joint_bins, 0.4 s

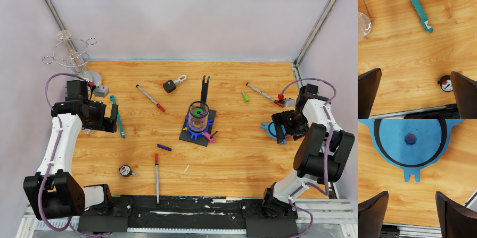R joints -20 94 65 -53 -4 -31, 266 -406 73, 13 3 -99, 19 -98 0, 66. L joints 8 72 62 -54 9 16, 269 321 161, 46 -11 -88, -17 -98 3, 93. Camera -163 7 962, 50 3 -86, 2 -100 -2

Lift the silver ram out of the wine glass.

128 128 128 128 128 128 180 166 180 187 91 118 146 255
